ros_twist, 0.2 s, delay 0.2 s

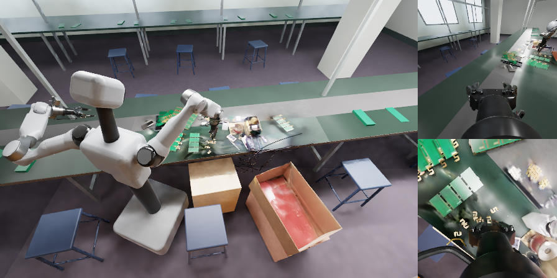R 526 -359 12, 0 0 -100, 96 -29 0, 14. L 298 568 188, 72 -40 -57, -49 -87 -1, 88. Camera -377 -656 1115, 61 23 -76, 35 -94 0

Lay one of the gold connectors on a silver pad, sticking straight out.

right_twist: {linear: {x: 0.006, y: 0.038, z: 0.049}, angular: {x: 0.00, y: -0.01, z: 0.38}}
right_gripper: {position: 0.000}
left_twist: {linear: {x: 0.000, y: 0.000, z: 0.000}, angular: {x: 0.00, y: 0.00, z: 0.00}}
left_gripper: {position: 0.088}
